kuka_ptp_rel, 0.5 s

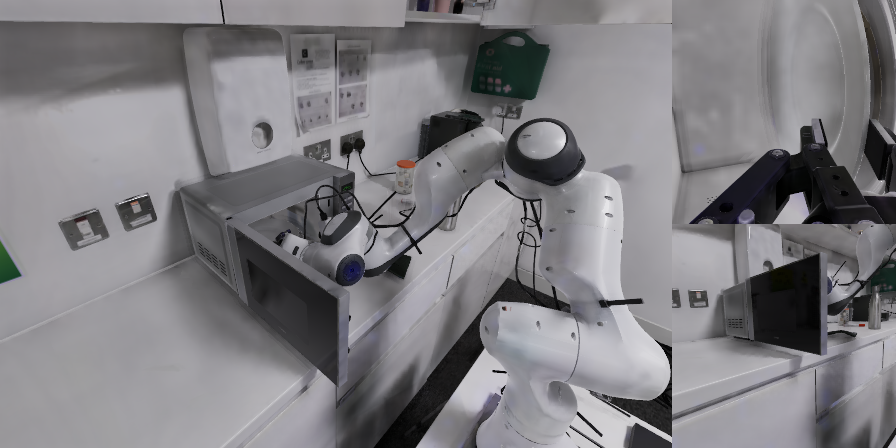R joints 112 -41 -100 -131 -146 131 30, 678 83 85, 93 -12 -34, -34 4 -94, 31. Camera 17 523 626, 60 -62 -51, -72 -70 0

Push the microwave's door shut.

PTP_REL {A1 -14.93, A2 3.26, A3 15.74, A4 -9.99, A5 5.99, A6 -0.10, A7 0.15}
GRIP(0.3)
